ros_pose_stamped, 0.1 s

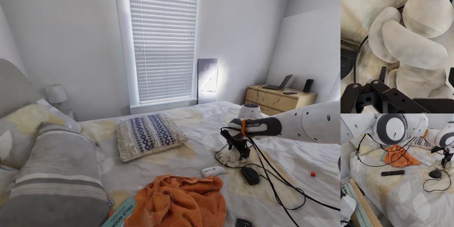R 802 -162 31, 13 -3 -99, 99 2 13, 88. Camera 281 422 600, 88 -28 -38, -32 -95 -2
pose: {position: {x: 0.8024, y: -0.1617, z: 0.0308}, orientation: {x: 0.698, y: 0.713, z: 0.035, w: 0.055}}
gripper: {position: 0.0882}

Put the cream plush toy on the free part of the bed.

pose: {position: {x: 0.8073, y: -0.1602, z: 0.0261}, orientation: {x: 0.697, y: 0.714, z: 0.036, w: 0.059}}
gripper: {position: 0.0885}
